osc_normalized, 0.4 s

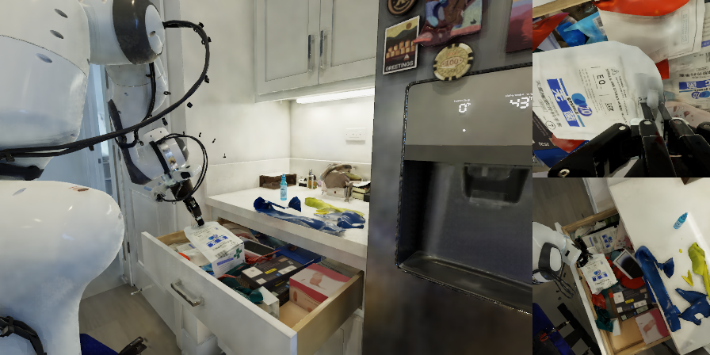R 582 232 -7, 31 -24 -92, 57 82 -2, 9. Camera -112 -374 293, 89 43 -16, 44 -90 0

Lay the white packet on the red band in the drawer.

[0.069, 0.098, -0.236, 0.000, 0.000, 0.000, 1.00]
